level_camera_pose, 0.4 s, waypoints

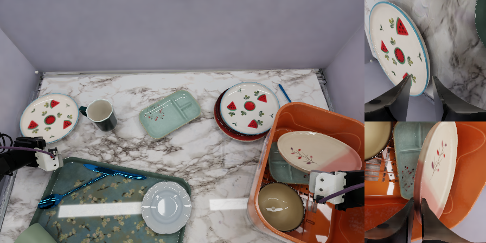R 367 575 141, -32 81 49, 5 -50 86, 10. L -459 724 286, 32 70 64, 4 66 -75, 32. Camera 772, 0 89 45, 100 0 0
R592644285468581549505450586010 L385681321532570564504566425032

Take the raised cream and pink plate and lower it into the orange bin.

R593650289470579553506446584000 L385681321532570564504566425031
